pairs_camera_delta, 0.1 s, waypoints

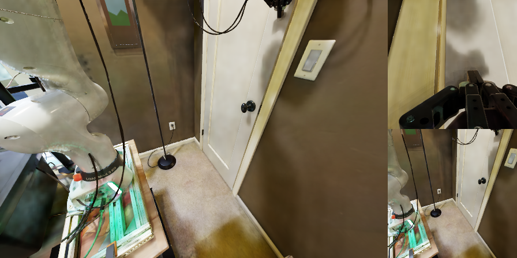R 332 -446 471, 51 34 79, -66 -44 61, 0. Camera 1222, -1 -81 -59

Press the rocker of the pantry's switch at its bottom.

position x=-20 y=+79 z=-25 rotation rx=+1.3 ry=+6.7 rz=+3.6
